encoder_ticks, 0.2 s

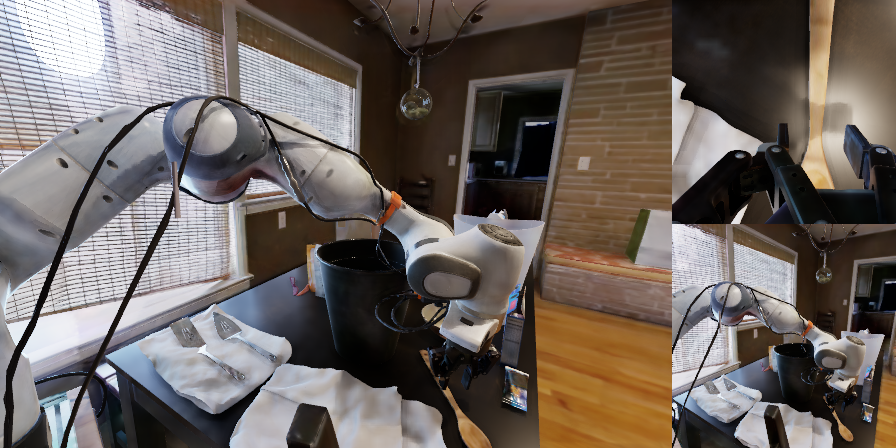R joints -8 51 -29 -84 43 125 76, 642 -329 63, 14 18 -97, 76 -65 -1, 45. Camera 85 -525 510, 70 68 -21, 70 -71 1
1952,2624,1718,1094,2538,3465,2911,45

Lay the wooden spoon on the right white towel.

1926,2650,1740,1136,2563,3446,2907,45
